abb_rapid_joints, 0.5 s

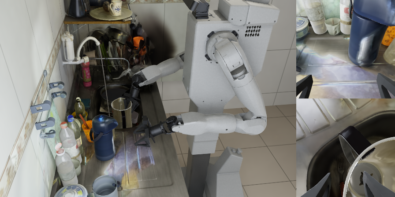R joints 5 -38 23 106 -3 -38 40, 464 -151 66, 34 55 -77, 85 -53 0, 45. L joints -32 4 2 -126 3 27 0, 441 238 172, 92 -1 -39, -2 -100 -1, 89. Camera 491 1336 1174, -9 -82 -56, -99 10 0
T_ROB_R: MoveAbsJ [4.7,-38.2,22.6,106.3,-2.9,-37.5,39.6], vmax, fine, tool0;
T_ROB_R: g_MoveTo 44.7;
T_ROB_L: MoveAbsJ [-31.6,3.9,1.8,-125.6,3.2,26.9,0.3], vmax, fine, tool0;
T_ROB_L: g_MoveTo 89.2;

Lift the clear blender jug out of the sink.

T_ROB_R: MoveAbsJ [4.8,-37.6,22.3,106.4,-2.9,-37.7,39.1], vmax, fine, tool0;
T_ROB_R: g_MoveTo 0.2;
